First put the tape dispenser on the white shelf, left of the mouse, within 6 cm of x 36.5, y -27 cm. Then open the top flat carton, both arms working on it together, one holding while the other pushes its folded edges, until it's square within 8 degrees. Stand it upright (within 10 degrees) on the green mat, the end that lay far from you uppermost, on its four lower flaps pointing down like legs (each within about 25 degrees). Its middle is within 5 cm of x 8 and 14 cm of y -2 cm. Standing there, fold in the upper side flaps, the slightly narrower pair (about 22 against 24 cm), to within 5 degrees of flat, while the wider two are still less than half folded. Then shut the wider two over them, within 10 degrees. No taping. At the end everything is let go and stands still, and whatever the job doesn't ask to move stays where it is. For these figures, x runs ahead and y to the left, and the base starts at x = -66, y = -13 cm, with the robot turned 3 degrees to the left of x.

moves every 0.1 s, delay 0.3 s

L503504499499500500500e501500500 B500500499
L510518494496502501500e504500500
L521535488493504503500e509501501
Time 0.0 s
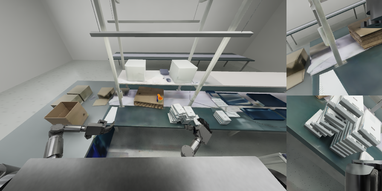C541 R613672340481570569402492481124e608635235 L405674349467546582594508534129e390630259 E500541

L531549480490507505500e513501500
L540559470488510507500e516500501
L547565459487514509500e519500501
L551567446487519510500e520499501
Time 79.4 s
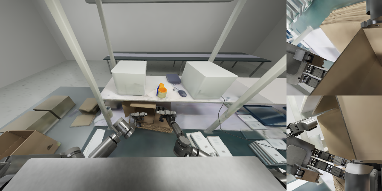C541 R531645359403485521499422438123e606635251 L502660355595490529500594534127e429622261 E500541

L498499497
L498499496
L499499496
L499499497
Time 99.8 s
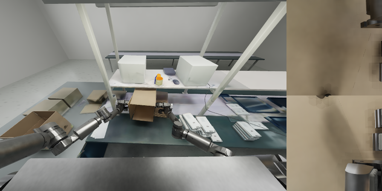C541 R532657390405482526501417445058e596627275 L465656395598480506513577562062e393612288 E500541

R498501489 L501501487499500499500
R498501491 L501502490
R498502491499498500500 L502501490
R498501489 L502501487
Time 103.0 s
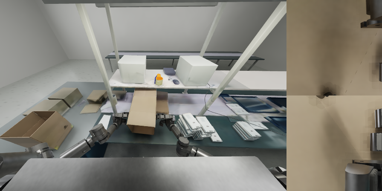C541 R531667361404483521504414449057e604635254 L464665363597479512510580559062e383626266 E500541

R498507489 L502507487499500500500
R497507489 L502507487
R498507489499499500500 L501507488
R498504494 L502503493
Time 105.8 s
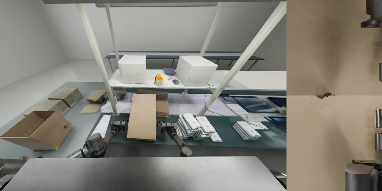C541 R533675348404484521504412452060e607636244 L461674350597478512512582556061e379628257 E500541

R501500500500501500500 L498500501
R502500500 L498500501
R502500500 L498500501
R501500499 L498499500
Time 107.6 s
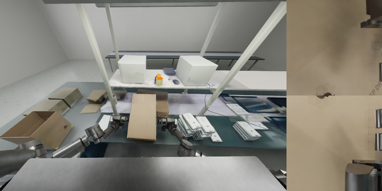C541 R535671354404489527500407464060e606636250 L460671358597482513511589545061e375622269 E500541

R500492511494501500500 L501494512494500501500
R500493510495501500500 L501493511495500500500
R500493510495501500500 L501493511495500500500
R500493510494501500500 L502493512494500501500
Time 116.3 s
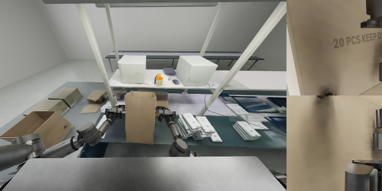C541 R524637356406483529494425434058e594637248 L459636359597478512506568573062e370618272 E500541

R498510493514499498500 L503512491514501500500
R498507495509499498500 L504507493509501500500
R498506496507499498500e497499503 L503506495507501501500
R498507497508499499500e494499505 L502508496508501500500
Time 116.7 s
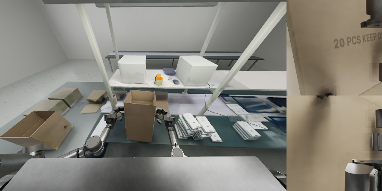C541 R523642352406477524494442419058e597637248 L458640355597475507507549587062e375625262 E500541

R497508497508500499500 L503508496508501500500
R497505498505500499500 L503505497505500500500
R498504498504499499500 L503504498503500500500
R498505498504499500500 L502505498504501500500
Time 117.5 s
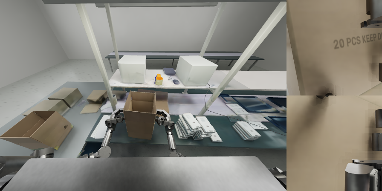C541 R523648350405474519493458410058e595636254 L458646352597474501507532594062e384628259 E500541

R498502499 L503501499
R498503499502500499500 L503502499501500500500
R498503499 L502503499502500500500
R498502499 L502503499
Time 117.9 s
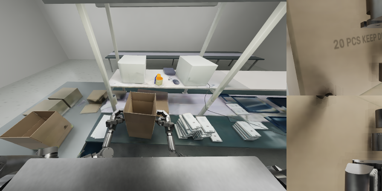C541 R523649350405474518493461408058e593635257 L458648352597474500507528596062e388628260 E500541

R498502499502499500500 L502502499502501500500
R498502499 L502502499
R498502500 L503501499
R498502499 L503501499501500500500
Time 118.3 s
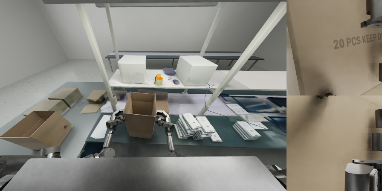C541 R523651349405473518493463407058e592634258 L458650352597474500507526596062e390629261 E500541

R498501499501500500500 L502500499
L502500499
R498501499 L502501499
R498502499 L502502499
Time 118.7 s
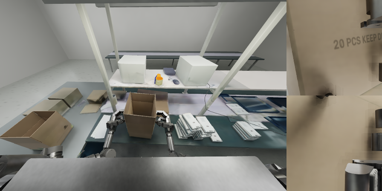C541 R530648344405473517493465407058e597630254 L465647345597474500507525597062e399625255 E500541

R498502499 L502501499
R499501500 L502501499
R499502500 L502502499
R498502499 L503502499
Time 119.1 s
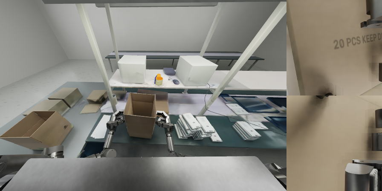C541 R530649343405473517493465407058e596630255 L465648345597474500507525597062e400625255 E500541

R498502499 L503501499
R498501499 L502500499
R498500499
R498499499 L502500500
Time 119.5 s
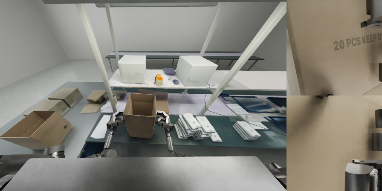C541 R530650344405473517493466406058e595630256 L465649345596474500507525597062e401625256 E500541

R498499499 L502500500
R498500499 L502499499
R498500499 L502499499
L502499499
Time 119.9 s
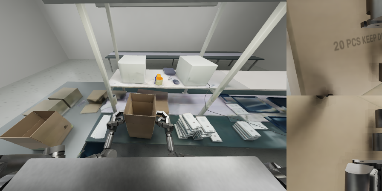C541 R530650344405473517493466406058e595630256 L465649345596474500507525597062e401625256 E500541

R498500499 L502499499
L502500499
R498499500 L502500499
L502499499
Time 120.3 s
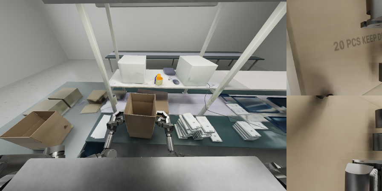C541 R530650344405473517493466406058e595630256 L465649345597474500507524597062e401625256 E500541

R498500499 L502499499
R498500499 L502500499
R498500499 L502500499
R498500499 L502499499
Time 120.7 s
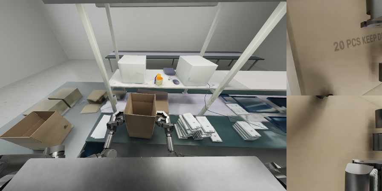C541 R530650344405473517493466406058e595630256 L465649345597474500507524597062e401625256 E500541

L502499499
R498499499 L502500499
R498499499 L502500499
L502499499
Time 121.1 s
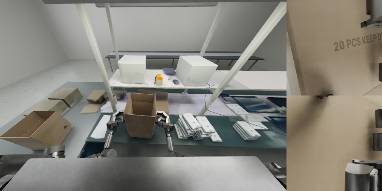C541 R530650344405473517493466406058e595630256 L465649345597474500507524597062e401625256 E500541

L502499499
L502499500
L502500499
R501500497 L499500501500503500500
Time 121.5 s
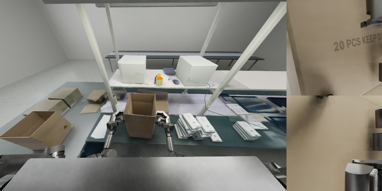C541 R530650344405473517493466406058e595630256 L465649345597474500507524597062e401625256 E500541

R503500496 L496499504501504500500
R504500495500501499500 L495499504501504501500
R503500497 L496500503
R503500497500500500507 L496499502500502500508
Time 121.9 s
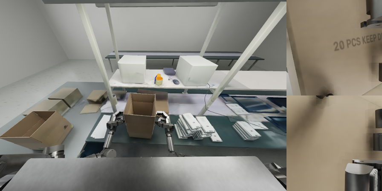C541 R530650343405473517493466406059e595630255 L464649346596474497509524597062e400625256 E500541

R504500497500501500507 L495499502500502500508
R504500498 L495500503500502500500
R504500498 L496500503
R503500498 L496500503500502500500
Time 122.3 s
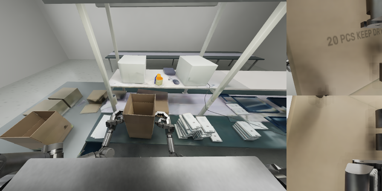C541 R531649341405474517492466406063e597631253 L463649347596474493514524596066e398624258 E500541

R503500498500500500524 L496499502500502500524
R504500499500500500524 L496499501500500501525
R503500499500501500510 L497500501500500500510
R503500499 L497500501
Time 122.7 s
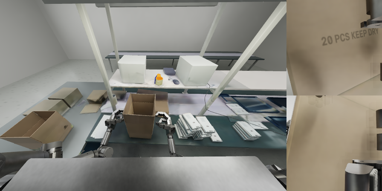C541 R532649340405473518492466406072e598631252 L461648348596473490516524596074e396623259 E500541

R503500500 L498500500
R502499500 L498499501
R502500499 L497500501
hold
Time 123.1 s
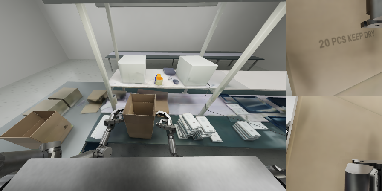C541 R533649340405473518491466406087e599631251 L460649348596474490517524596090e395623260 E500541

R501500500500500500534 L499500500500501500534
R502499500500500500534 L498499500500501500534
R503500500500500500513 L498500500500500501513
R503500500 L498500500
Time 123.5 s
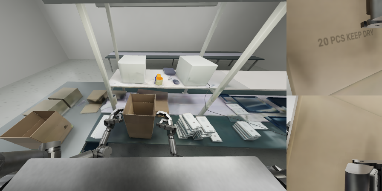C541 R534649340405474518491466406098e600631251 L459648348596473490517524596100e394622260 E500541

R502500500 L497500501
R502500499 L497500501
R502500499 L498499500
R502500500 L498500500
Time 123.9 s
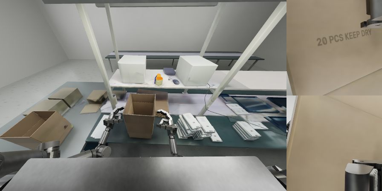C541 R535649340405473519491466406120e601632250 L458648348596474489517524596122e393622260 E500541

R502500500
hold
hold
hold
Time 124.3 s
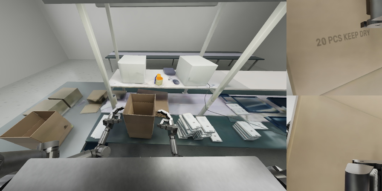C541 R536649340405474519491466406120e601632250 L457648348596474489517524595123e393622260 E500541

hold
L500498501e501500501
L498493506501498499500e501499502
L497488511501495497500e504499503
L495482516501492496500e504499504
L495477520501490495500e505498505
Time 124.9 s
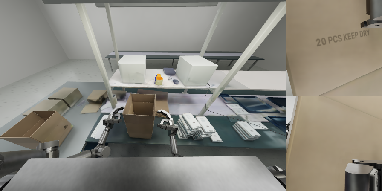C541 R536649340405474519491466406120e602632250 L457648349596474489517524596123e393622260 E500541

L493473523501489494500e506498507
L492470525500488493500e506497508
L491468527499487492500e507497508
L491467527497487491500e508496509
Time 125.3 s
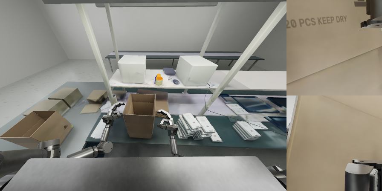C541 R536649340405474519491466406120e602632250 L455640356595469501506522597123e394621262 E500541

L492468526495488490500e508495510
L494468525494489489500e509495511
L497468523492490489500e510494511
L503469520491493489500e510494511
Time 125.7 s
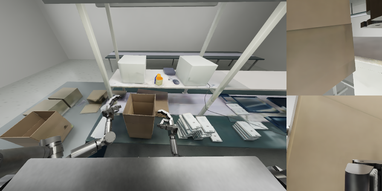C541 R536649340405474519491466406120e602632250 L451626368589459521489525596123e397620266 E500541

L509469516489496488500e510493512
L515467512488500488500e510492512
L522465508489504488500e510492512
L529463503490507489500e511491512
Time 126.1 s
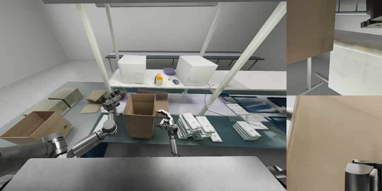C541 R536649340405474519491466406120e602632250 L451613377578450538482540590123e402617271 E500541

L536459496491511490500e512491512
L540455489492514491500e511490511
L543450482494516493500e511490511
L545446474497519495500e511490511
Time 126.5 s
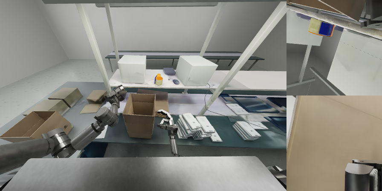C541 R536649340405474519491466406120e602632250 L462598380572445541496556583123e406614276 E500541

L543445467500521496500e509490510
L540444460502521497500e508490509
L536444455504521498500e509490509
L532448451506521500500e508490508
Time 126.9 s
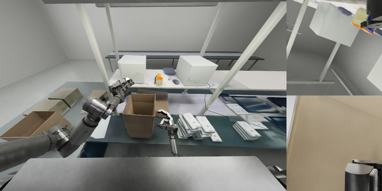C541 R536649340405474519491466406120e602632250 L482576371577441525522561576123e411609281 E500541

L527452449508519501500e508491507
L521457449509517501500e507492506
L516463450510516502500e506493505
L512469454510514502500e505493505
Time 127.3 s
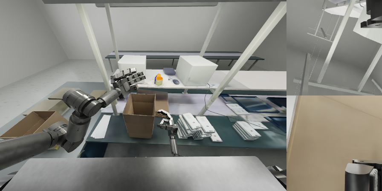C541 R536649340405474519491466406120e602632250 L497553351580441495546556569123e414605284 E500541

L509476460508511502500e504494504
L506482468507509502500e504495503
L504488477505507501500e502497502
L502493487503503500500e501498501
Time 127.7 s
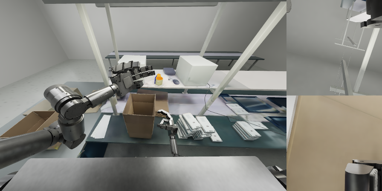C541 R536649340405474519491466406120e602632250 L504538330578446468559548564123e416602287 E500541

L500497496e500499501
hold
hold
hold
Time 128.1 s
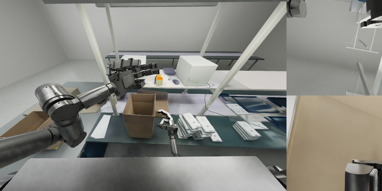C541 R536649340405474519491466406120e602632250 L506533322576450459564545563123e417601288 E500541

hold
L502502498500501502500e499499501
L506509494503503506500e496498502
L510518489506504511500e492498503
L513527484508506516500e490496505
L513536481511508520500e486494506
L511544479513510524500e483493507
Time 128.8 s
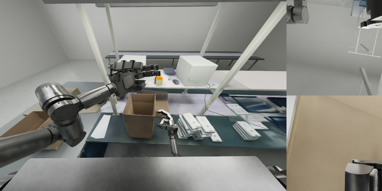C541 R536649340405474519491466406120e602632250 L508536319578457455562547563123e416600288 E500541

L507551478514511526500e483491508
L501556479515512527500e481490507
L494559481515513529500e480489507
L486560484515513529500e480487507
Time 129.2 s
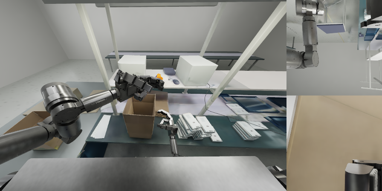C541 R536649340405474519491466406120e602632250 L513553311579494440553555564123e410597291 E500541

L479559487515514528500e478487506
L474555490514514527500e479487505
L470550493512514525500e480487505
L467544495511513523500e481487503
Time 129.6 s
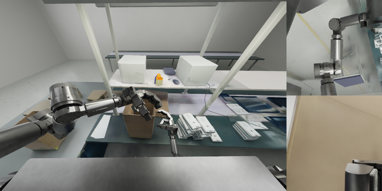C541 R536649340405474519491466406120e602632250 L510580303557542429540561569123e401593294 E500541

L467537498509512520500e483488503
L471530499507511517500e486489502
L475523500506509514500e489491501
L481516500504506510500e492494501
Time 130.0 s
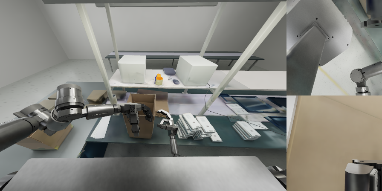C541 R536649340405474519491466406120e602632250 L496601300520570432532561572123e393588295 E500541

L489508500502503505500e495496500
L496503500e498498500
L500500500
hold
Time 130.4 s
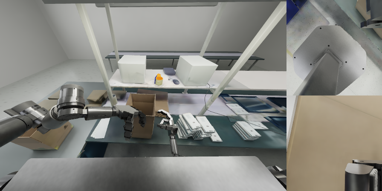C541 R536649340405474519491466406120e602632250 L487610299499577436529561574123e388584296 E500541

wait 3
L500501506
L501501512
L502500511
L502501511e507513496
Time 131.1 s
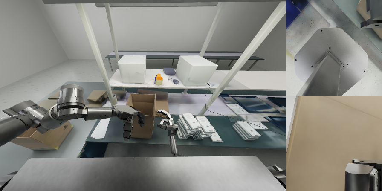C541 R536649340405474519491466406120e602632250 L486610300497577437528561574123e388584296 E500541

L502502513e508515495
L502502510
L501502511
L502503512
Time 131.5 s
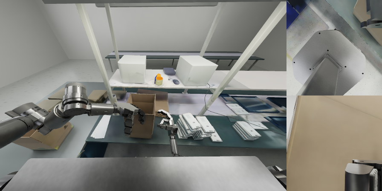C541 R536649340405474519491466406120e602632250 L486611305497578437528561574123e389586295 E500541

L502502510
L502502511
L502503513
L502503510
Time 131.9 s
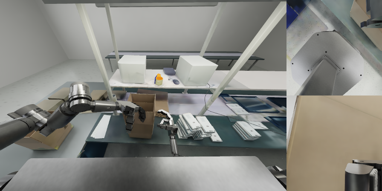C541 R536649340405474519491466406120e602632250 L487612310497577437528561574123e389588294 E500541

L503504510
L503504512
L502504510
L502505509
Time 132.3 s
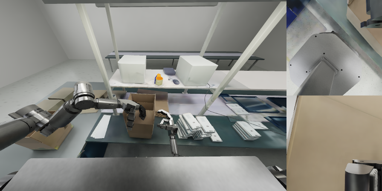C541 R536649340405474519491466406120e602632250 L488614315497577437528561574123e390588294 E500541

L502506511e498493502
L502505510e497491503
L502505510
L502506510
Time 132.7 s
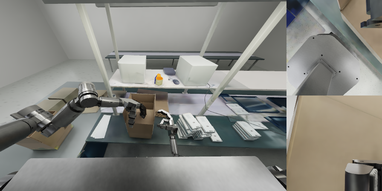C541 R536649340405474519491466406120e602632250 L489616320497577437528561574123e391589294 E500541

L501504507
L501506506
L501508509e498494502
L501505505e496490503
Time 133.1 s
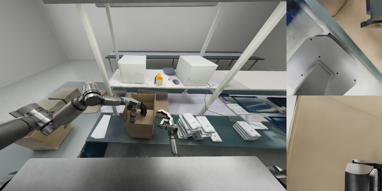C541 R536649340405474519491466406120e602632250 L489618325497577437528561574123e390587295 E500541

L501504504
L500507506
L500505503
L500505503
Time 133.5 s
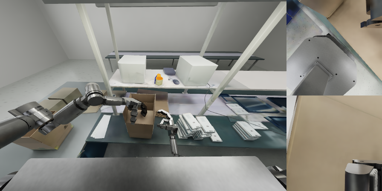C541 R536649340405474519491466406120e602632250 L490621327497577437529561574123e390586295 E500541

L500506504e498494502
L500506503e497492503
L500505504
L500505504
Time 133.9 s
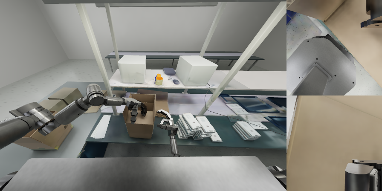C541 R536649340405474519491466406120e602632250 L490623329497577437529561574123e390587295 E500541

L501504503
L500504502
L500496501e498490503
L500488500e498486505
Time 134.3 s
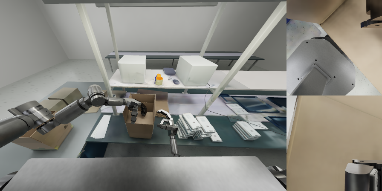C541 R536649340405474519491466406120e602632250 L489626331497577437528561574123e389585295 E500541

L500486500
L500490500
L500496500
hold
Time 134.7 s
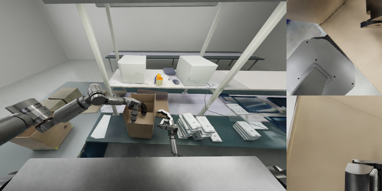C541 R536649340405474519491466406120e602632250 L490624331497577437529561574123e389582296 E500541

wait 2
L497493502500498499500e497499500
L488475508500494496500e489498499
L476454516502489493500e479496497
L464441522504484491500e472494495
